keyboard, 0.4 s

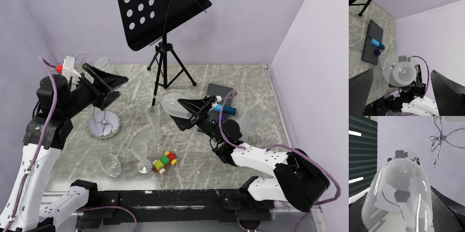R 23 633 422, -73 -34 60, -38 92 6, 76. L -160 549 437, 55 19 81, 42 -90 -8, 89. Camera 966, 2 85 52, 100 -2 0

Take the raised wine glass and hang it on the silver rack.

R> x20 L> d1
